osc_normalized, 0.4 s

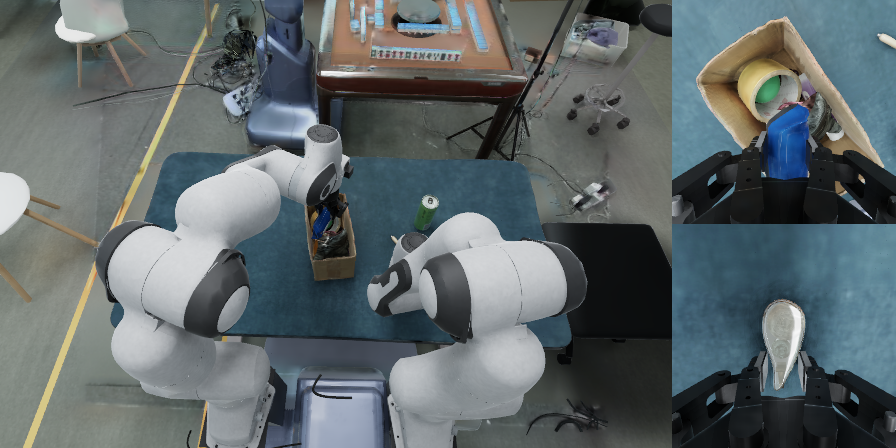R 307 -185 27, 0 0 -100, -4 100 0, 29. L 469 44 212, 0 0 -100, -41 -91 0, 32. Camera -114 -19 1136, 51 3 -86, 6 -100 0

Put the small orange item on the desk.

[0.005, 0.007, 0.006, 0.000, 0.000, 0.000, -0.13, 0.000, 0.000, 0.000, 0.000, 0.000, 0.000, 0.26]
